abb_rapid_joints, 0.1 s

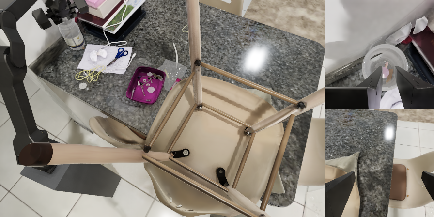R joints 1 69 74 -46 0 0, 348 -391 277, 76 2 -65, 2 -100 0, 86. L joints 15 125 118 -55 -21 -35, 496 595 151, 33 46 -82, 82 -57 1, 16. Camera 21 -10 648, 43 17 -89, 36 -93 0
T_ROB_R: MoveAbsJ [1.3,69.4,74.3,-45.6,0.0,0.0], vmax, fine, tool0;
T_ROB_R: g_MoveTo 86.0;
T_ROB_L: MoveAbsJ [14.7,124.8,118.3,-55.1,-21.3,-35.4], vmax, fine, tool0;
T_ROB_L: g_MoveTo 16.0;

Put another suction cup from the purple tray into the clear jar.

T_ROB_L: MoveAbsJ [13.6,122.5,119.0,-58.5,-21.9,-36.7], vmax, fine, tool0;
T_ROB_L: g_MoveTo 16.2;
